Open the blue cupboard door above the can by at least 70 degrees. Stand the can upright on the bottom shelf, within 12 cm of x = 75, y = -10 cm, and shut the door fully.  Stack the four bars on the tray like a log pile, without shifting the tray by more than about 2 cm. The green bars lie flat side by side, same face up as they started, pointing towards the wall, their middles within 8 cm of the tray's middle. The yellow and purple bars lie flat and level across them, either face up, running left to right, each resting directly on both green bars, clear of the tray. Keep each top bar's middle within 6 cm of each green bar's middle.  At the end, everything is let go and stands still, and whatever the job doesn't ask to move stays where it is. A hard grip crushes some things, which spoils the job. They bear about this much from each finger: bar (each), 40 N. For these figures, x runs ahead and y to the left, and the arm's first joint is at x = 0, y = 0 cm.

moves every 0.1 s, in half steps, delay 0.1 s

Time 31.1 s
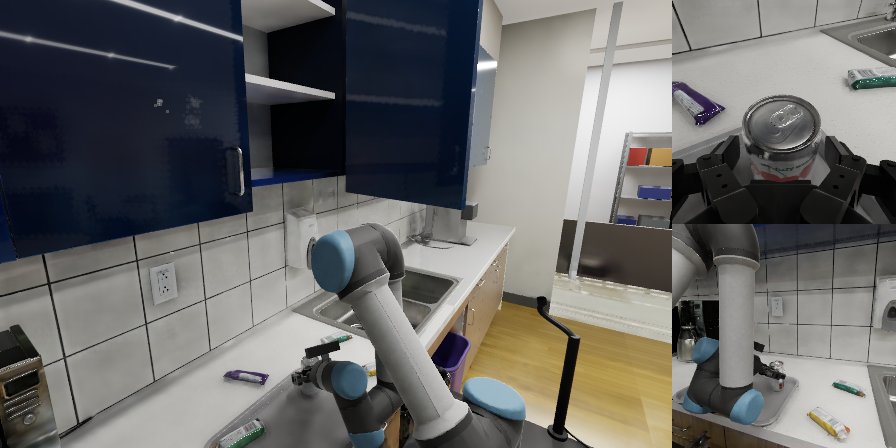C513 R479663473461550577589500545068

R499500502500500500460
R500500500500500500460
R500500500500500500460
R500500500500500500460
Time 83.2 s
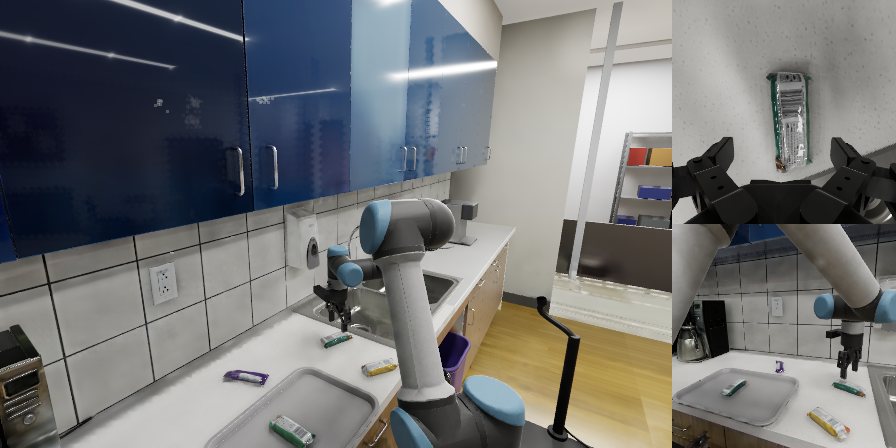C513 R501664536500600500449501586085

R504496508
R503496507
R503496507
R502498504
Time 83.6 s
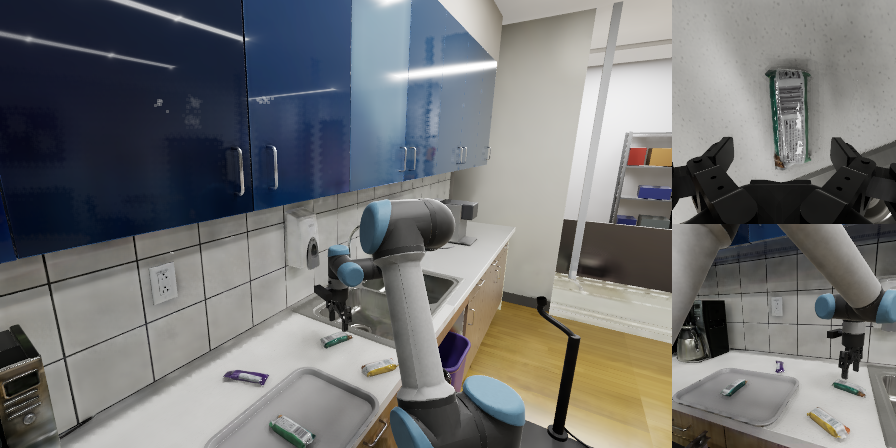C513 R502664537500600500448501586085

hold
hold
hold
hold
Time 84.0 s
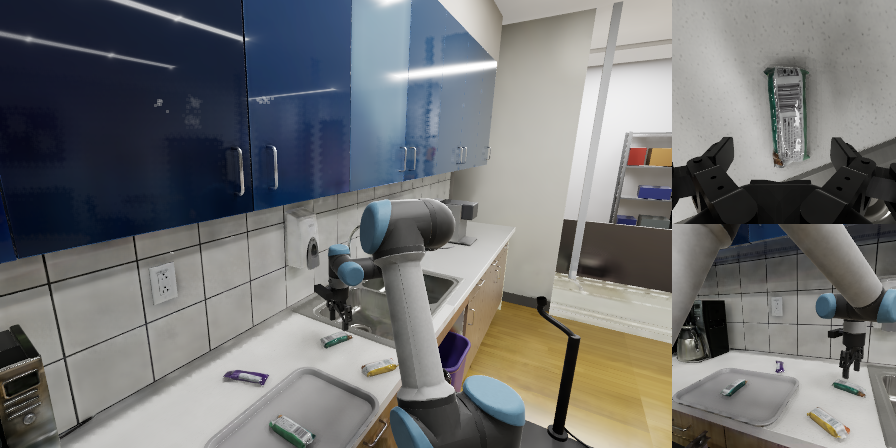C513 R502663538500600500448500586085

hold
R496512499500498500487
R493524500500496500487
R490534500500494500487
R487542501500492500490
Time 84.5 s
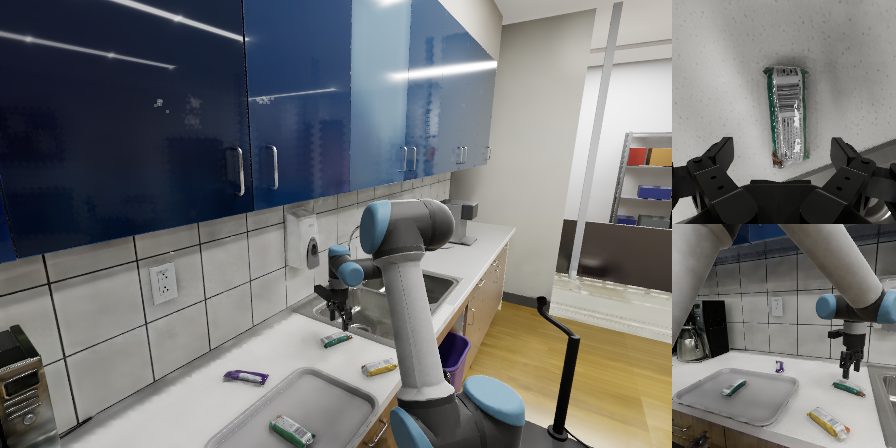C513 R502664538500600500448500585081

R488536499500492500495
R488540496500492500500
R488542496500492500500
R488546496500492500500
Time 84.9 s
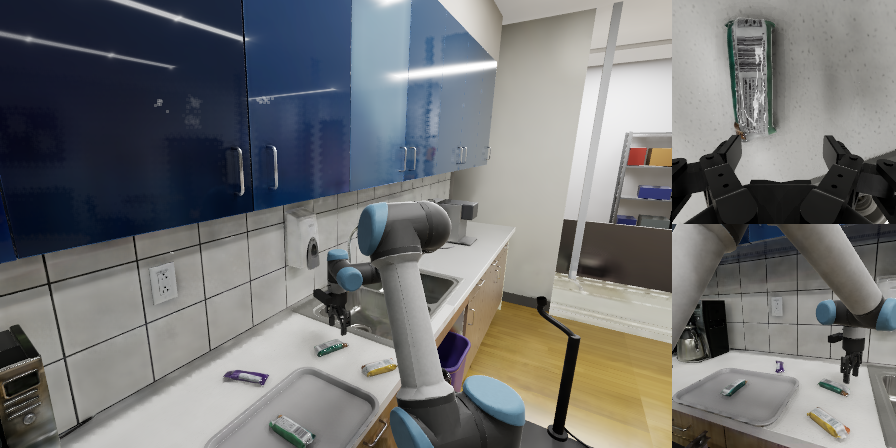C513 R501669538500600500445500584072

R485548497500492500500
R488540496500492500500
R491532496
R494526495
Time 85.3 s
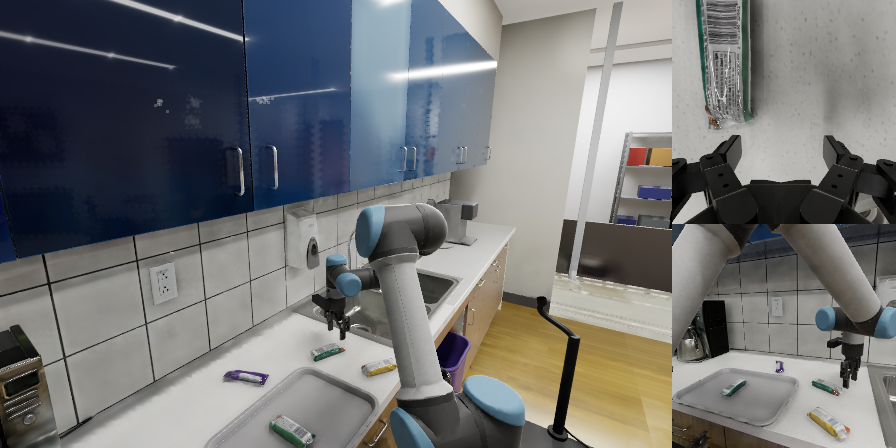C513 R500674539500600500443500582072

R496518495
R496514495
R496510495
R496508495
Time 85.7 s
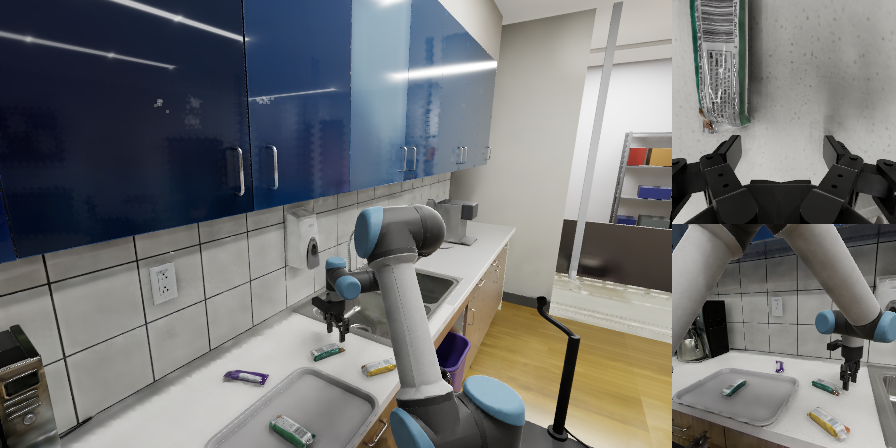C513 R499676539500600500442500582072

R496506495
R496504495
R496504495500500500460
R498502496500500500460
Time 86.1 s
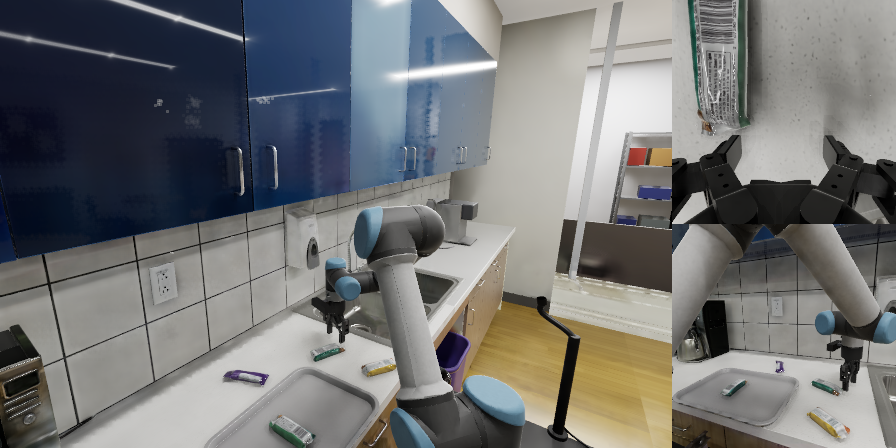C513 R499676538500600500442500581072

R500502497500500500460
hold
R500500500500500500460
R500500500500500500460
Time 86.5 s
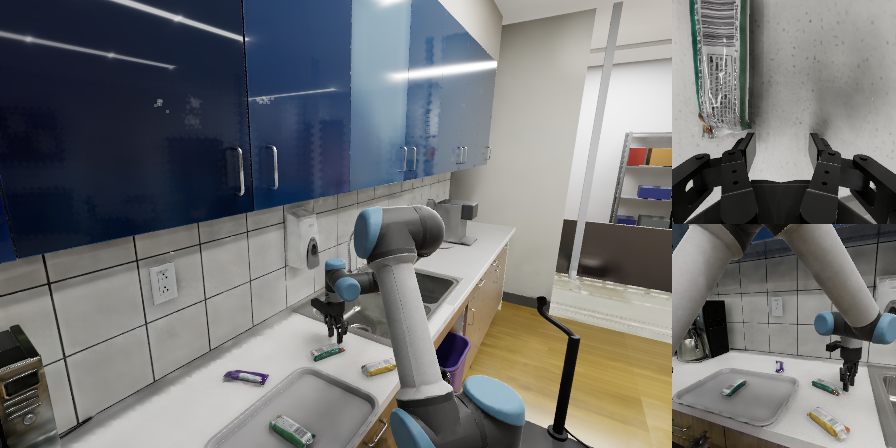C513 R499677538500600500442500581040

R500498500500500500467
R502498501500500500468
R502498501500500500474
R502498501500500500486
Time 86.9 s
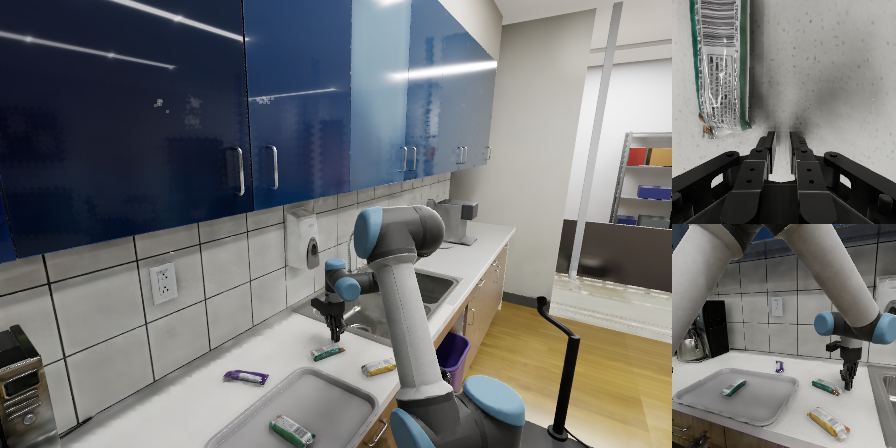C513 R499677538500600500442500581008

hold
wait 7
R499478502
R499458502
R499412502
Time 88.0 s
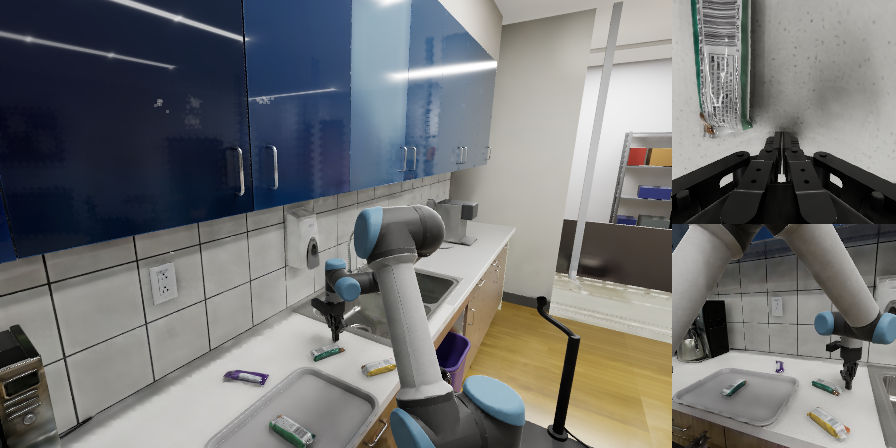C513 R499676538500600500442500581001

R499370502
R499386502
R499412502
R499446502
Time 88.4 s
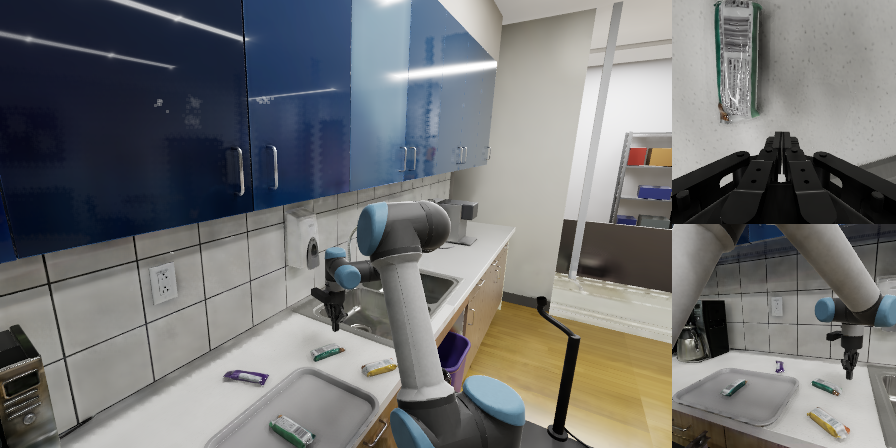C513 R499665538500600500442500581001

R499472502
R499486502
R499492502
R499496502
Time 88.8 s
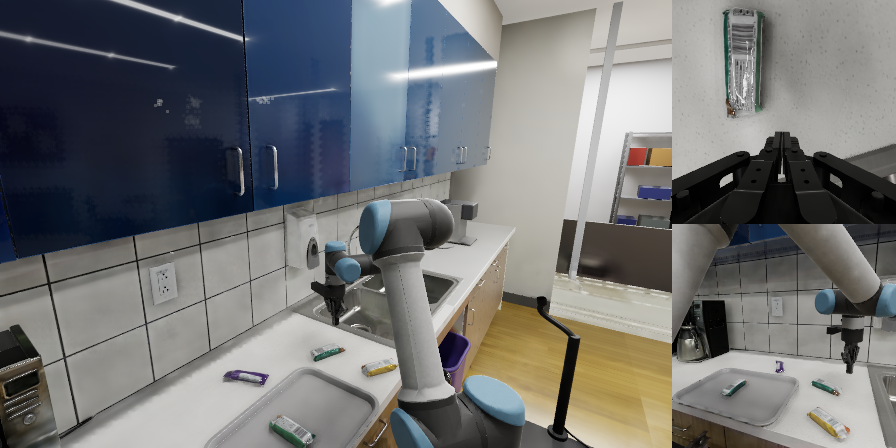C513 R499660538500600500442500581001

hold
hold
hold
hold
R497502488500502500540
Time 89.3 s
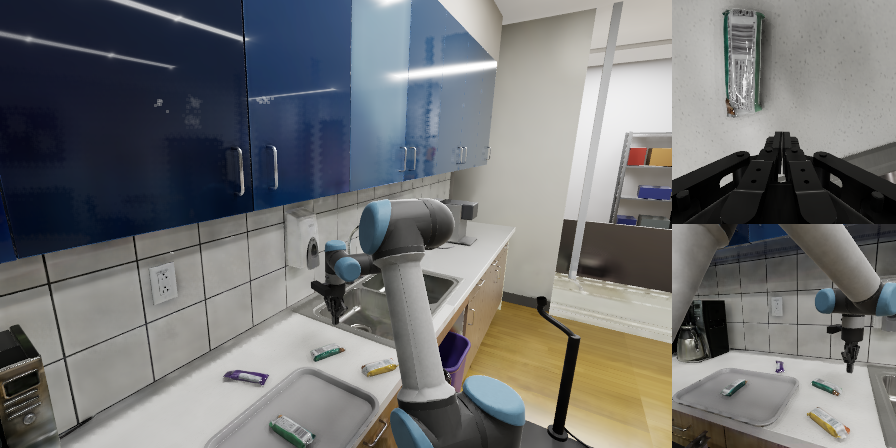C513 R499659538500600500442500581001

R493502475500502500540
R491502464500502500540
R490502463500502500540
R488502459500502500540
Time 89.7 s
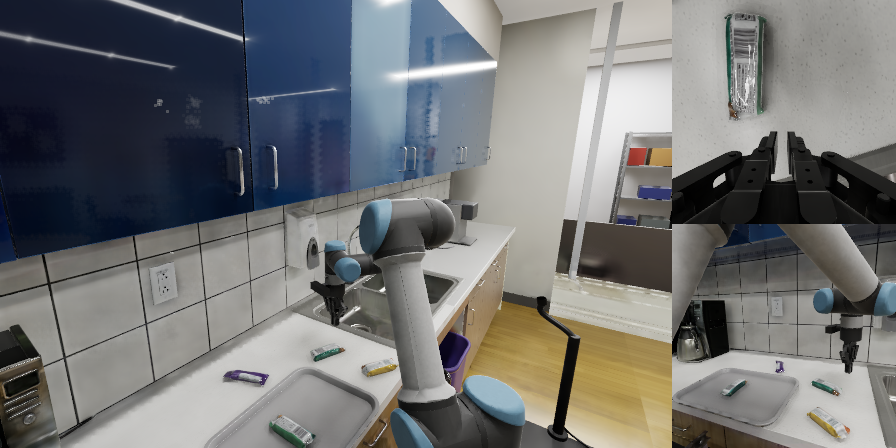C513 R498659536500600500442500582018

R489502457500502500540
R489502457498502499540
R489504457498502499540
R489504460498502499538
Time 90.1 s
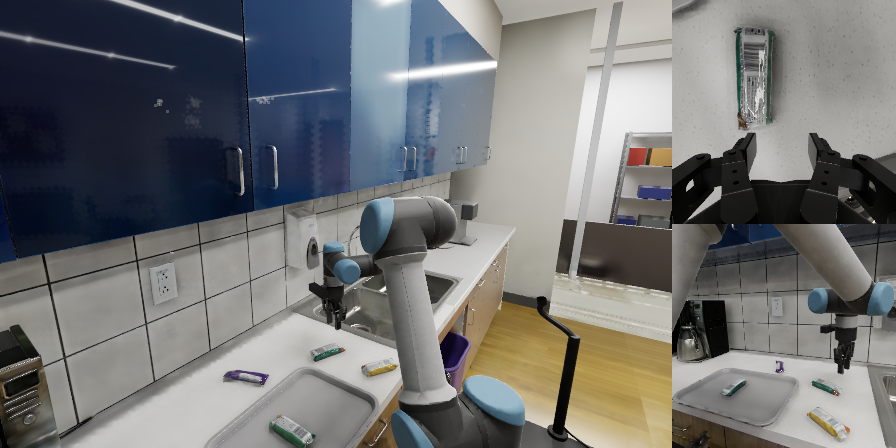C513 R497659532500600501443500582053

R490504463500502500526
R490504466499502502512
R492504470
R494504471
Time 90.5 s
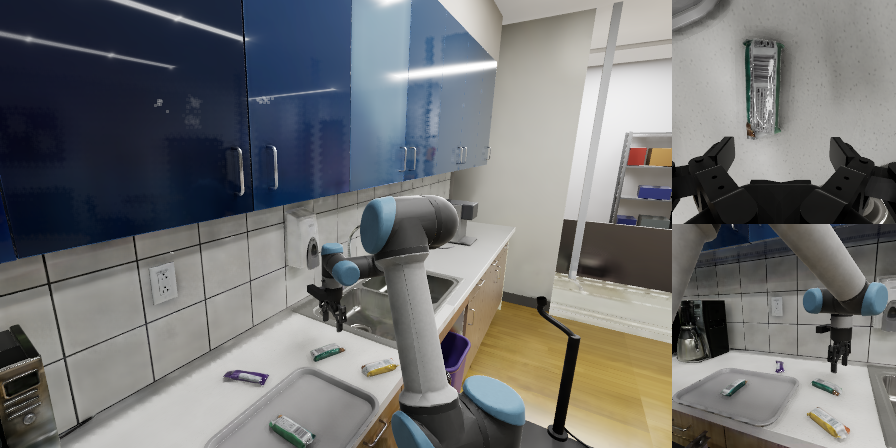C513 R496659528500600500444500583084

R493504475
R494504478
R494504478
R494504478498502499500
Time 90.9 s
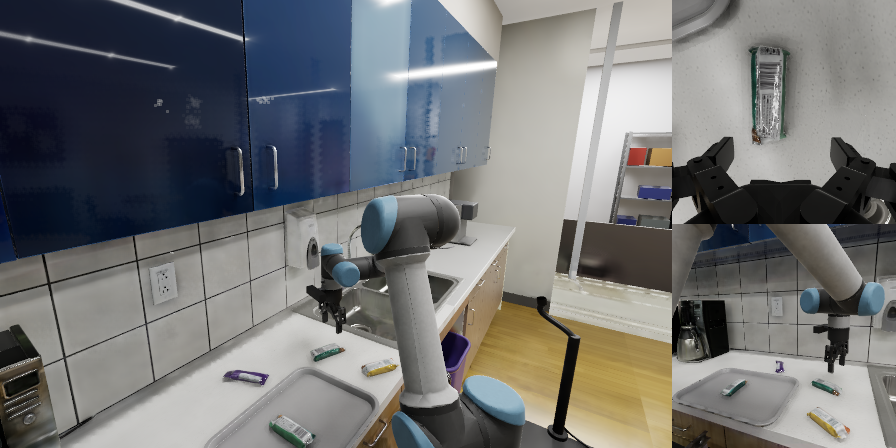C513 R496659526500600500444500583085

R495504479
R494504481
R496504482
R496504482
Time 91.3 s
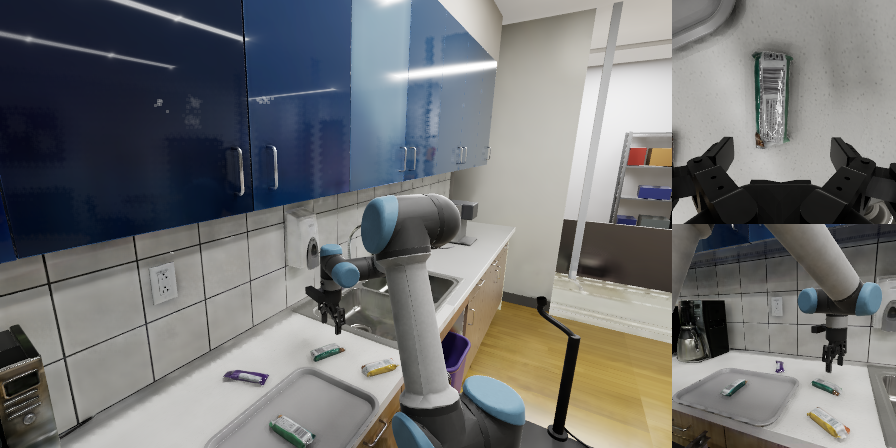C513 R495659524500600500445500583085

R497504483
R496504485
R496504485
R498504486
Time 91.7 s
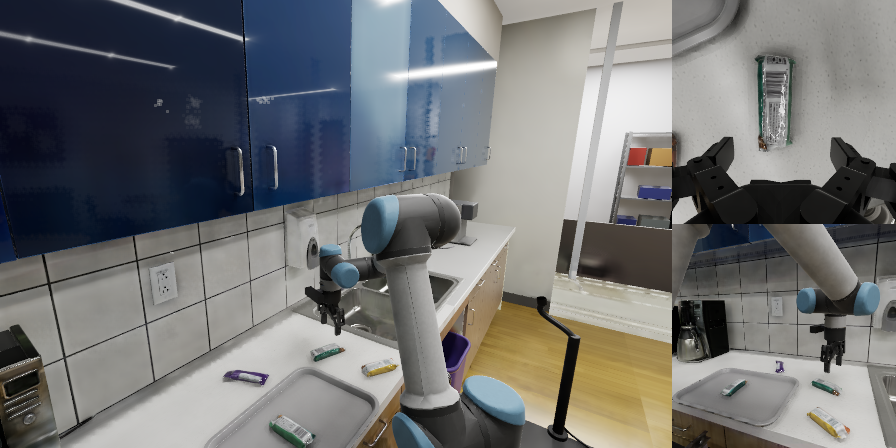C513 R495659523500600500445500584085

R498504486
R498504486
R498504486
R498504486
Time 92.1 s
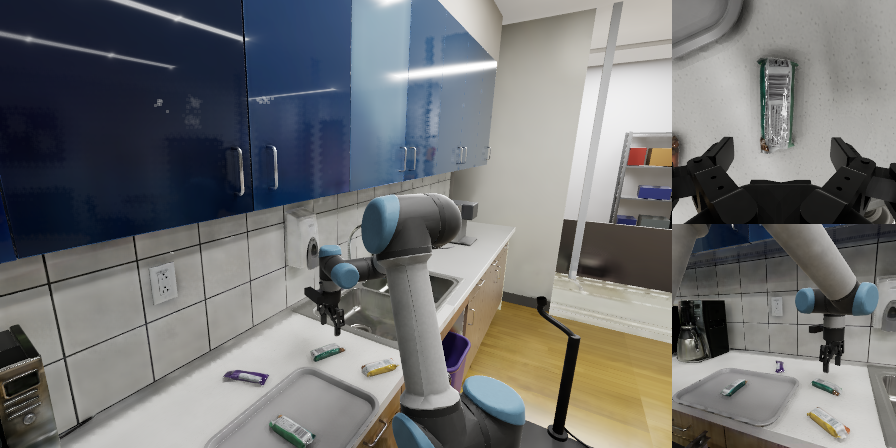C513 R494659522500600500445500584085

R496504485
R498504486
R497504488
R497504490
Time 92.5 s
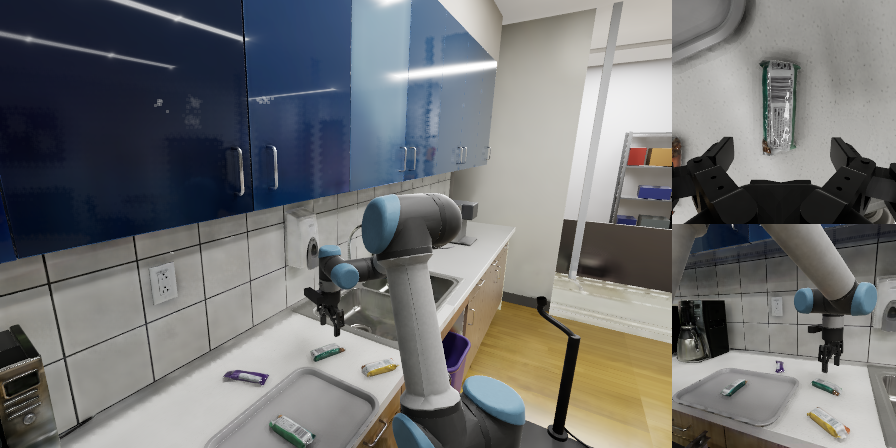C513 R494659521500600500445500584085

R499504492
R500504493
R499504494
R499504494
R498504496
hold
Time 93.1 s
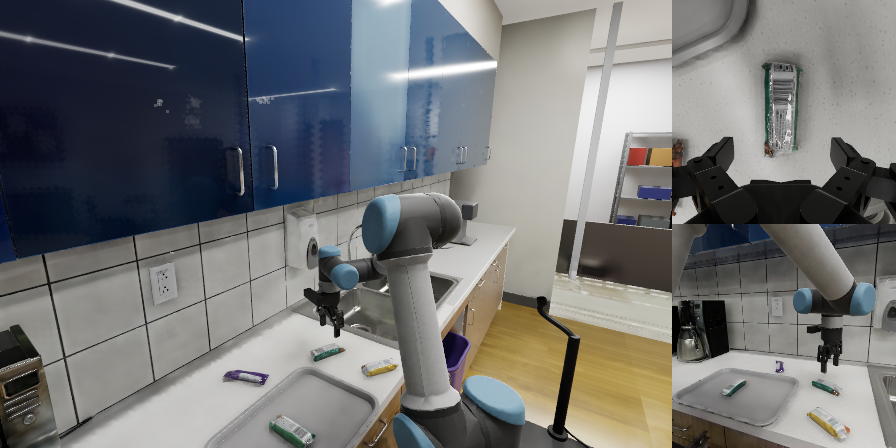C513 R494659520500600500445500584085

hold
hold
hold
hold
R500512500500502500488
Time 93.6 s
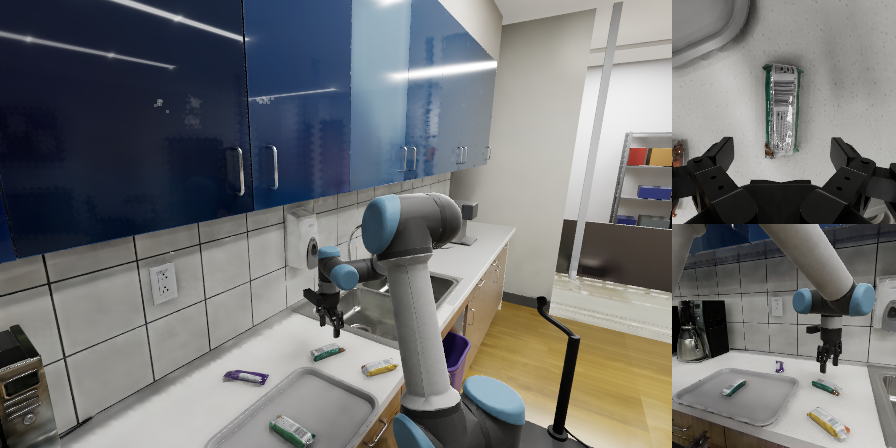C513 R494659520500600500445500584085

R497524498500502500488
R495536496500502500488
R494544495
R492548494500500500495
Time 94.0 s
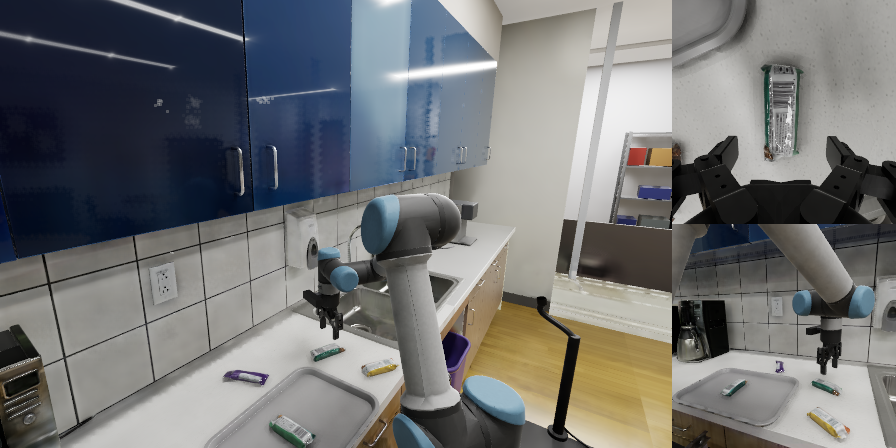C513 R493661520500600500446500584075

R492544494
R493544493
R493546493
R493548493
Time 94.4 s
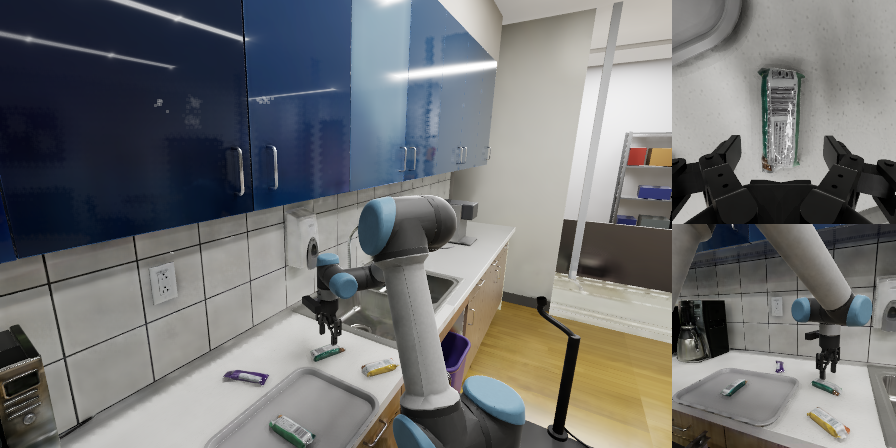C513 R492666519500600500446500584073

R493550493
R492552494
R492546494
R494538495
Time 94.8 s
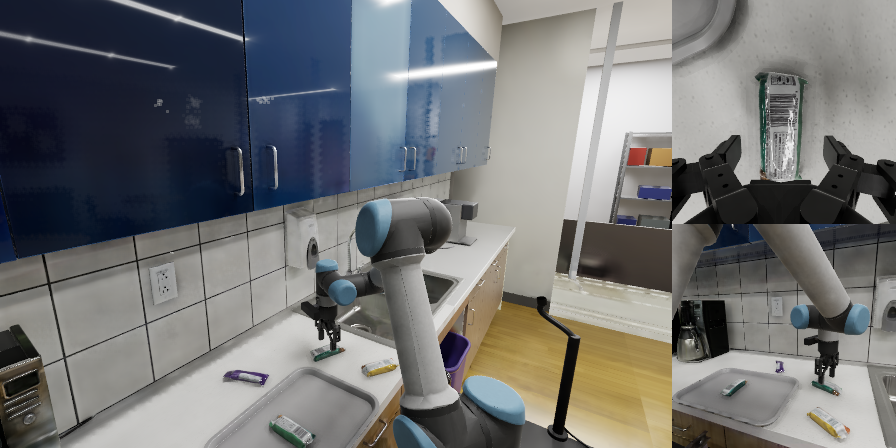C513 R491672518500600500446500584073

R498530496
R500522497
R500516497
R501512498
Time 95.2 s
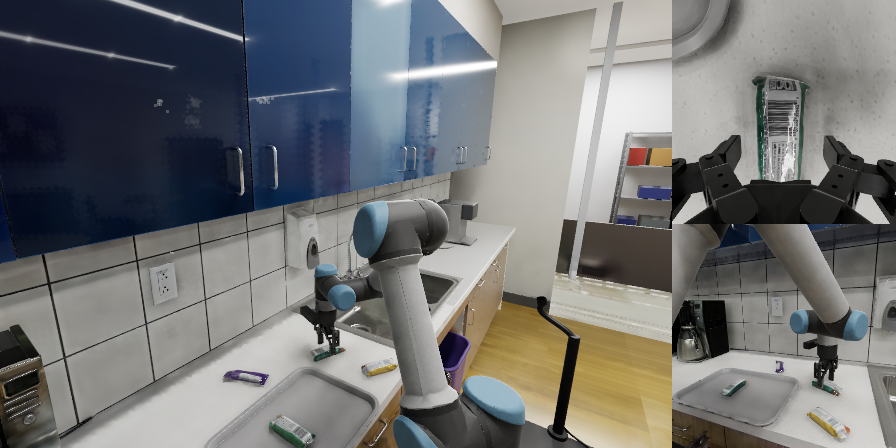C513 R491675518500600500446500584073

R501508498
R501508498
R501506498
R501506498500498500460
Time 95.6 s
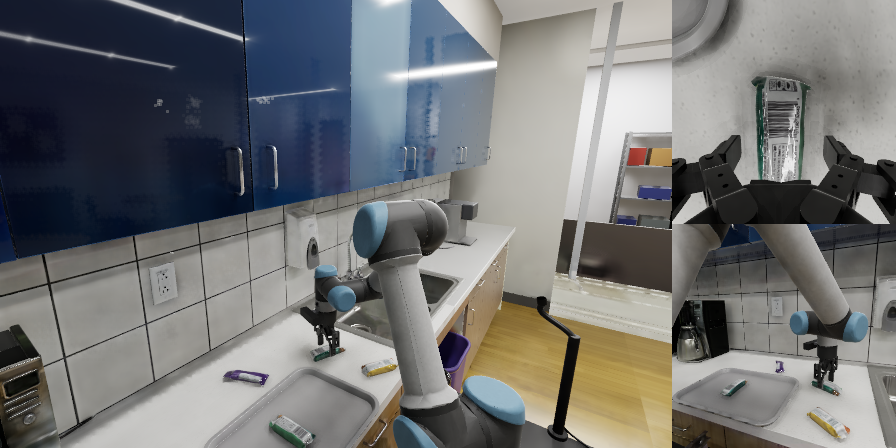C513 R491676518500600500446500584073

R500504500500498500460
R500502500500498500460
hold
R500500500500500500460
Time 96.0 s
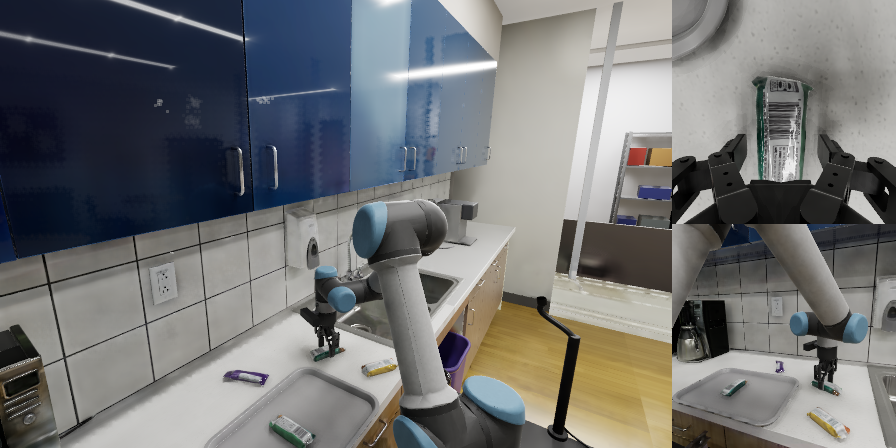C513 R491677518500600500445500584055

R500498500500500500460
R500498500500500500466
R500498500500500500467
R500498500500500500469
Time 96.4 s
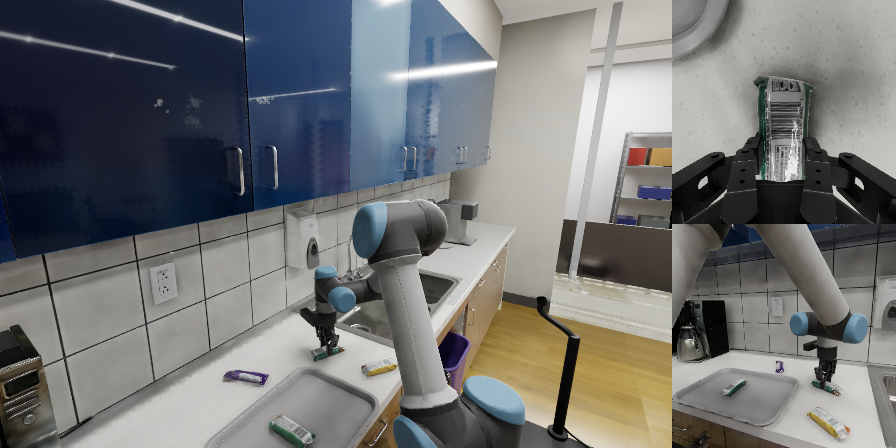C513 R491677518500600500445500583031

R500498500500500500469
R500498500500500500469
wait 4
R500478500
R500458500
R500412500
R499368502
R498380503
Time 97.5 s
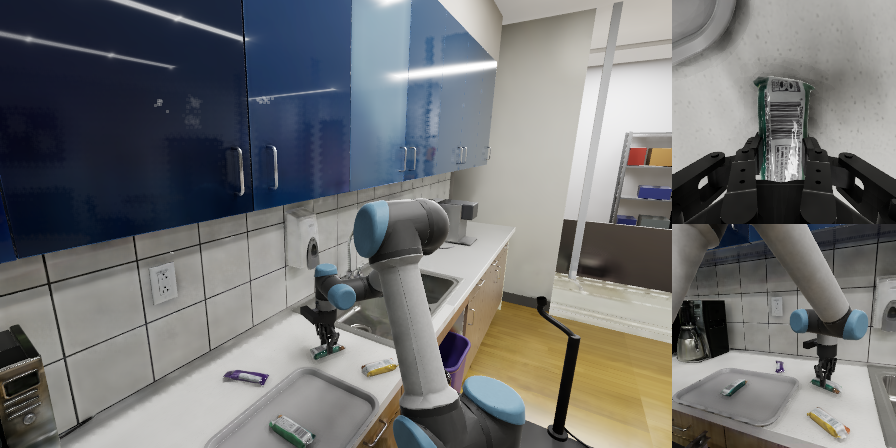C513 R491673517500600499445501583031

R498406503
R498438503
R498462503
R498476503
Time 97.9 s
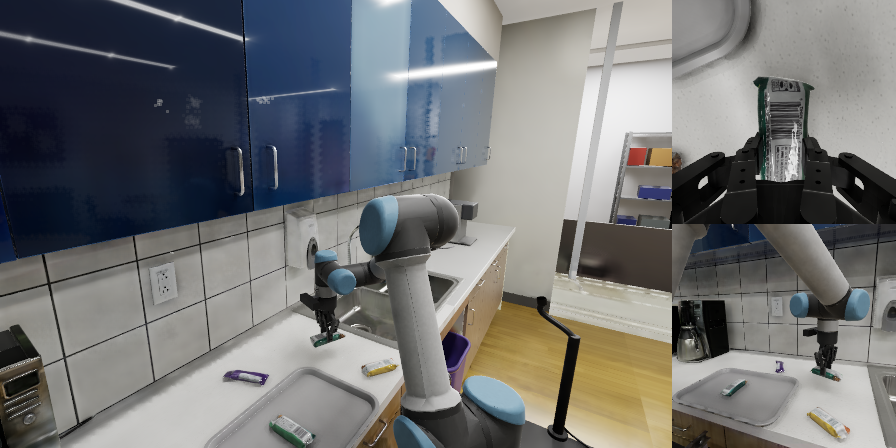C513 R491662517500600499445501583031

R498484503
R498492503
hold
hold
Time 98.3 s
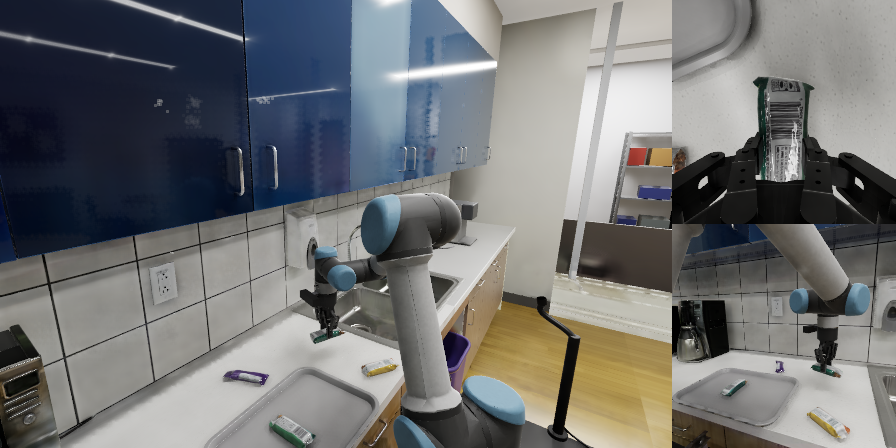C513 R491659518500600500445500583031

R500504500
R500506500
R500506500
R501506498
R501506498
R501506498
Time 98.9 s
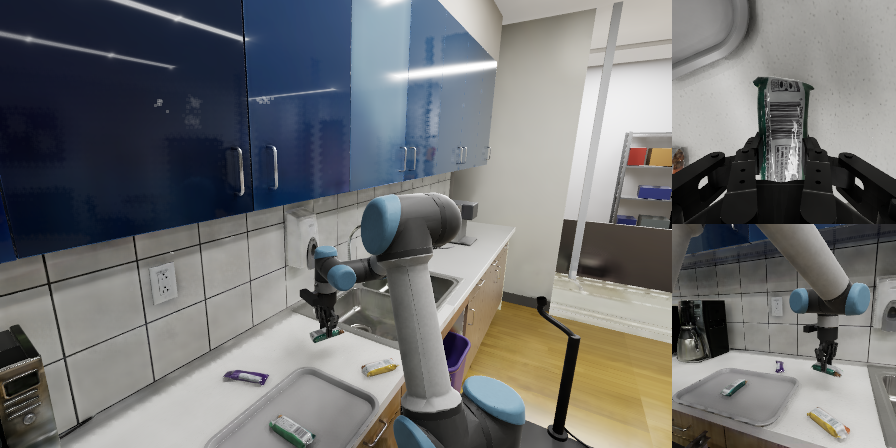C513 R491659518500600501445499583031

R502506497
R502504497
R501504498
hold
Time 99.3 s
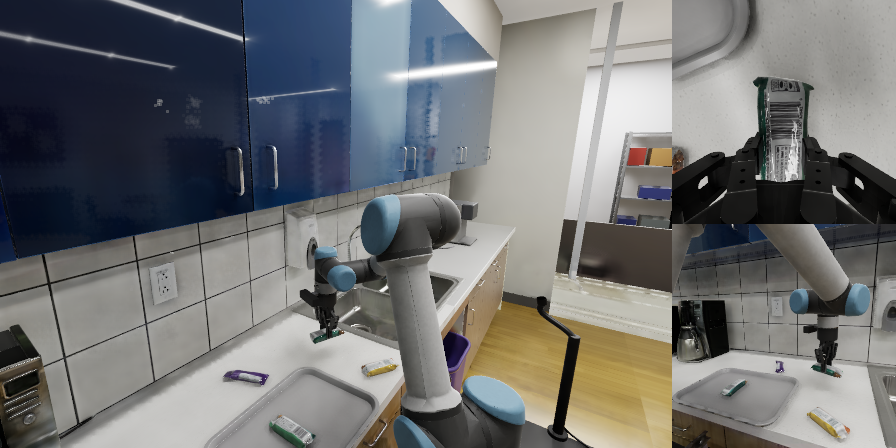C513 R491659518500600500445500583031

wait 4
R500498497
R495500489500506500490
R489500477500512500490
R484502461500518500490
R475502445500526500490
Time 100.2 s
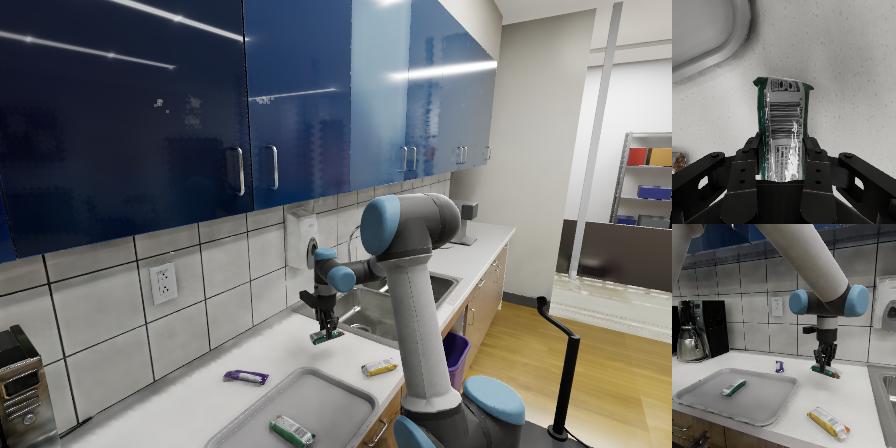C513 R490660517500600500447500584031

R468502428500534500490
R463504414502540501490
R459504399502546501490
R459506386502552501490
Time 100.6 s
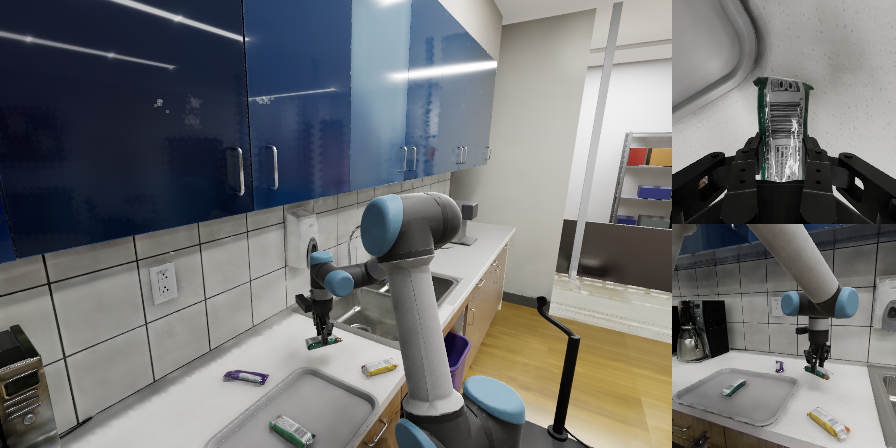C513 R487661509500600499458501591031

R460506375502556501490
R461508366502560501490
R464508361502564501490
R468510356502566501490
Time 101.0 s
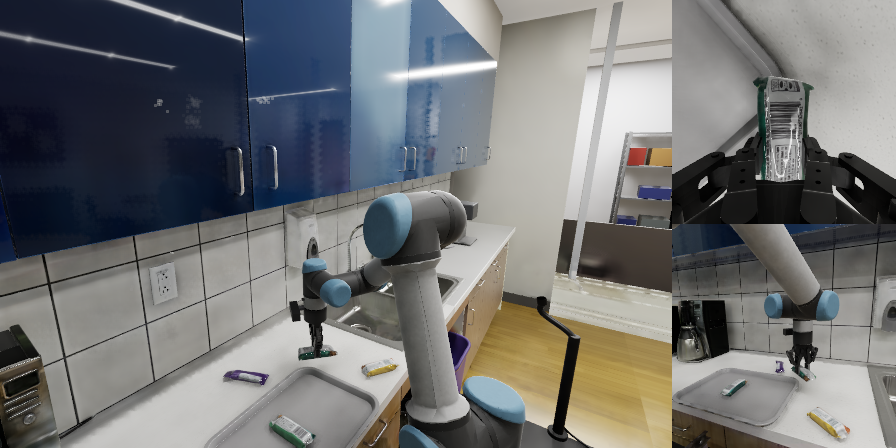C513 R483663494500600499480501598031

R473510352502566501490
R479512352502566501490
R485512353502566501490
R490512357502564501490
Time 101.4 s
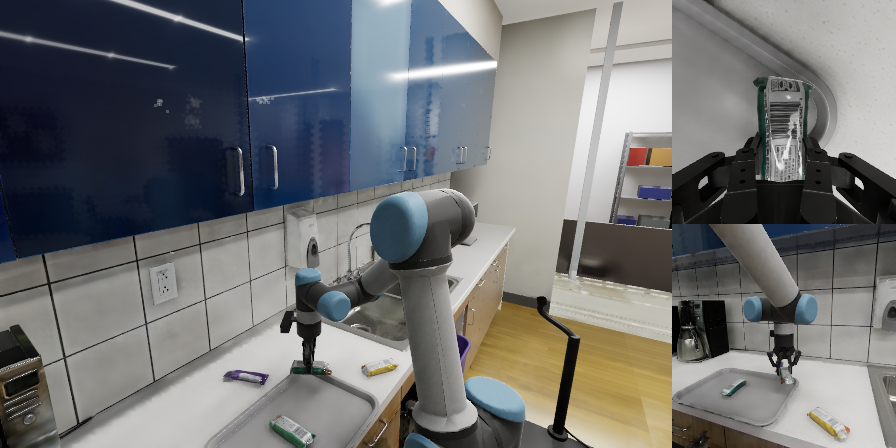C513 R479665477500600500507500600031

R495512363502562501490
R499512371502560501490
R504510382502556501490
R507510391502550501490
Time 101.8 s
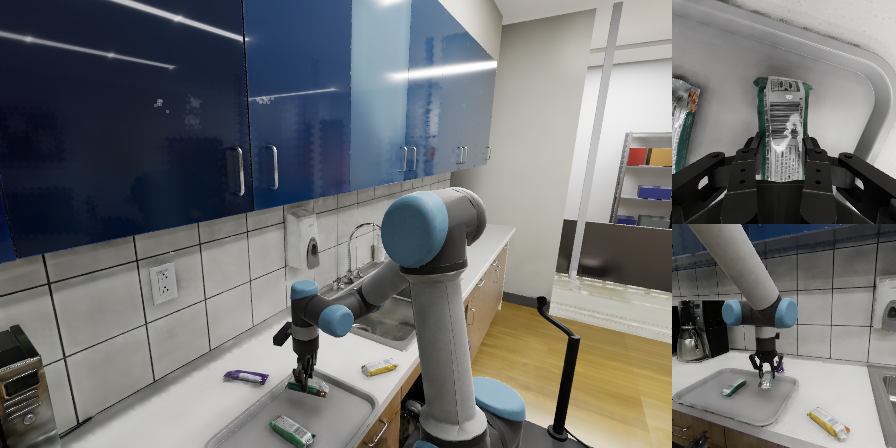C513 R479667460500600500533500594031

R509508405502544501490
R508506420502538501490
R507504436500530500490
R506500455500522500490
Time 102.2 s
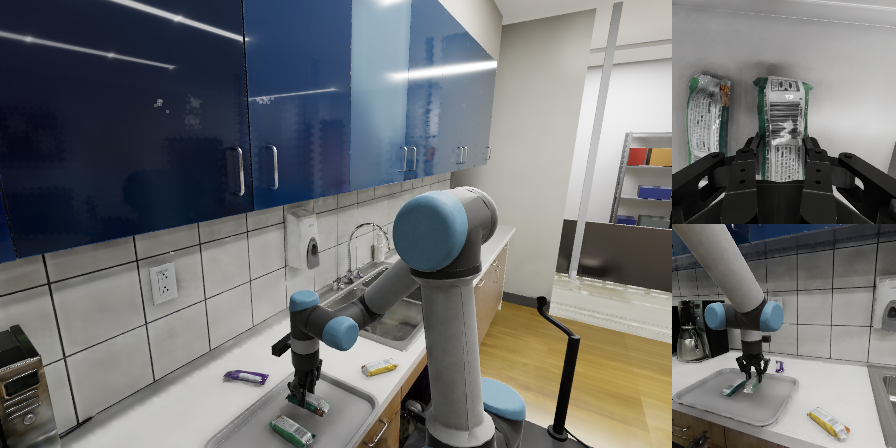C513 R480669448501600500551500586031

R503498472500514500490
R502496484502508501490
R499496492
R498496496
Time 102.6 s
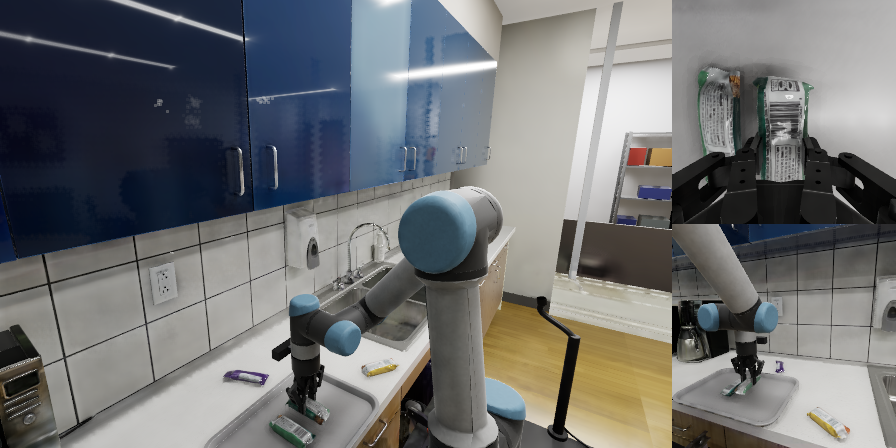C513 R480669444501600500557500582031

R498496499
R498496499
hold
hold
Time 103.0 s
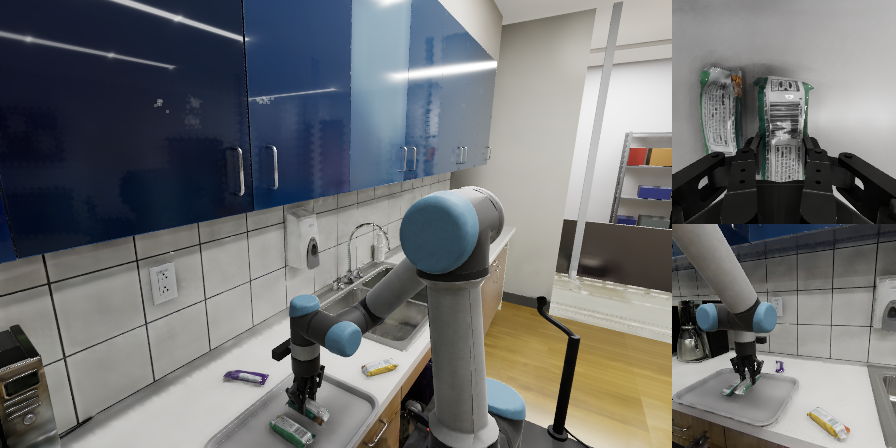C513 R480669443500600500557500582031

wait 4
R500512500
R500524500
R500536500
R502536501
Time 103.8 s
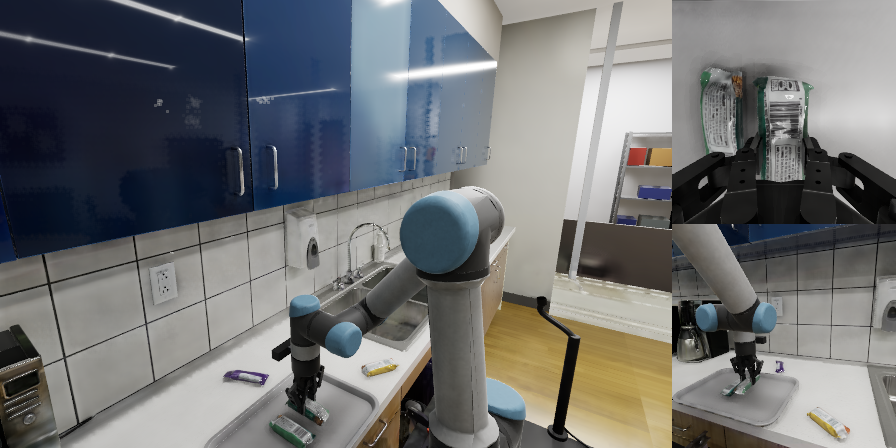C513 R480669443500600501557500582031

R502532501
R502528501
R503522500498500499521
R503518500498500499521
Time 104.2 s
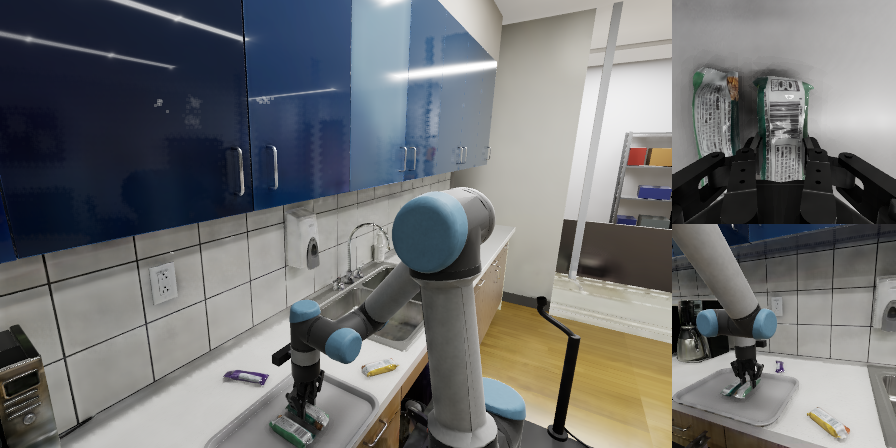C513 R480673443500600501557500582031

R503514500498500499521
R502510501498500499521
R500480500498500499521
R500450500500500500506
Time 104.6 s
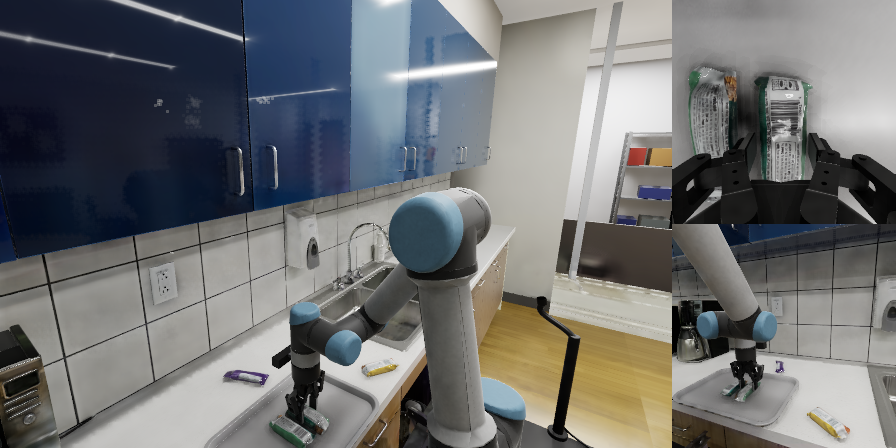C513 R480674443500600500557500582049

R500420500500500500533
R499396502500500500533
R499412502500500500533
R499436502500500500533
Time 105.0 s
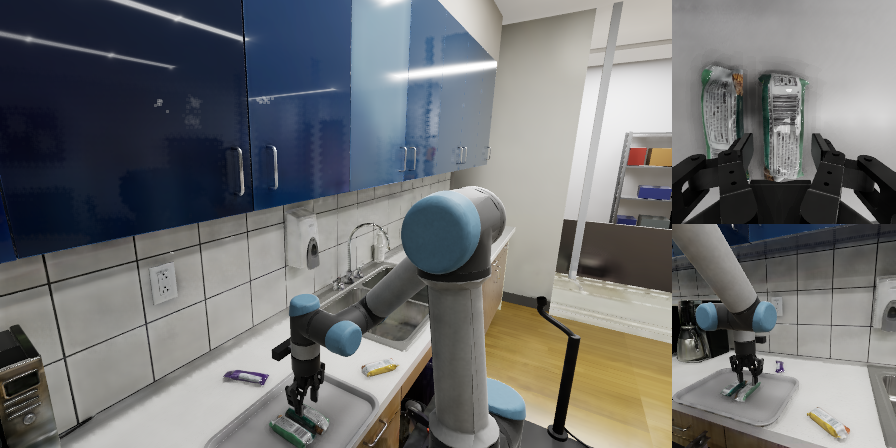C513 R480667443501600500557500582057

R499460502500500500523
R498478503502500501508
R498488503
R498492503
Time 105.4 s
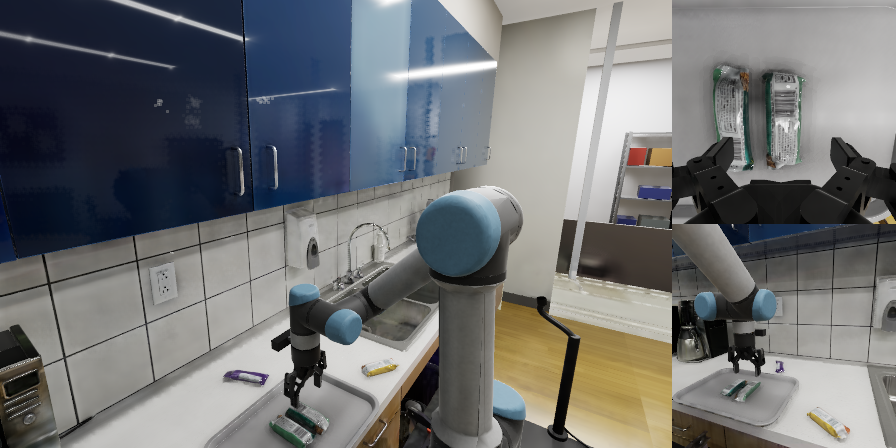C513 R480661443501600500557500582085

R498494503
R498496503
hold
hold
